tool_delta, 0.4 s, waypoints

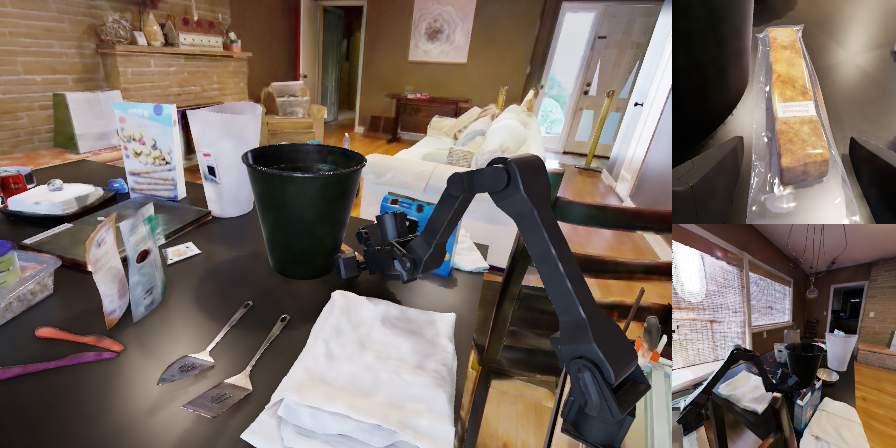R 77 463 817, -41 47 78, 89 1 46, 56. Camera 476, 2 41 91, 100 -4 0

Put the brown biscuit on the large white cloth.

R499500501500500500478
